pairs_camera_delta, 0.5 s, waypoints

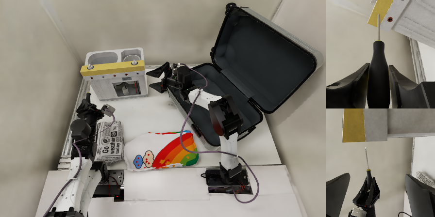R -65 -155 938, -86 -36 36, 12 55 83, 86. L -354 -27 834, -8 -87 49, 48 40 78, 27. Camera 949, -2 -53 -85

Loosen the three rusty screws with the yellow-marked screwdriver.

R: position x=+5 y=-21 z=-6 rotation rx=+0.9 ry=-1.5 rz=+5.8 grip=+1 | L: grip=-27
